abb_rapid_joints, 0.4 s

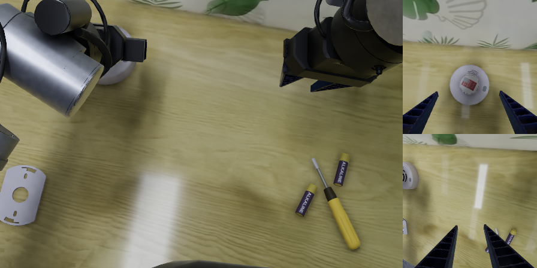R joints -65 -35 43 -67 -74 78 -59, 478 -86 129, 13 34 -93, 8 -94 -33, 45. L joints -35 26 -18 -88 17 74 61, 533 209 93, 58 0 -82, 0 -100 0, 103. Camera 123 10 885, 33 4 -94, 11 -99 0
T_ROB_R: MoveAbsJ [-65.3,-35.5,43.3,-67.3,-73.6,77.7,-58.6], vmax, fine, tool0;
T_ROB_R: g_MoveTo 45.4;
T_ROB_L: MoveAbsJ [-35.3,26.5,-17.6,-88.4,17.1,74.0,61.4], vmax, fine, tool0;
T_ROB_L: g_MoveTo 102.7;

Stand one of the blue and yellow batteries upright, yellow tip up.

T_ROB_R: MoveAbsJ [-62.5,-26.2,35.9,-52.7,-57.0,95.3,-51.6], vmax, fine, tool0;
T_ROB_R: g_MoveTo 44.6;
T_ROB_L: g_MoveTo 103.4;
